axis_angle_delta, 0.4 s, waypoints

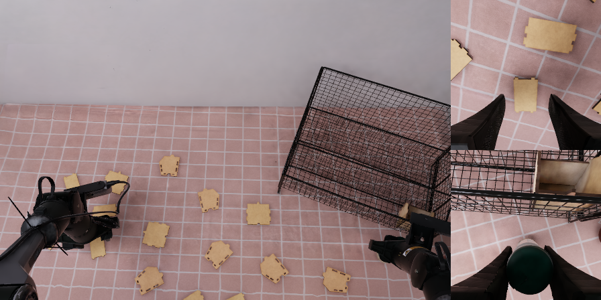R 240 -367 70, 40 -11 -91, -29 -96 -1, 36. L 268 302 35, 0 0 -100, 26 -96 -1, 52. Camera 18 8 939, 47 0 -88, 0 -100 1

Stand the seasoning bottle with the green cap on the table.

right position: 0.1 0.1 0.0; gripper: 6.3
left position: 0.0 0.0 0.0; rotation: -0.19 0.98 0.04 0.1; gripper: 5.1
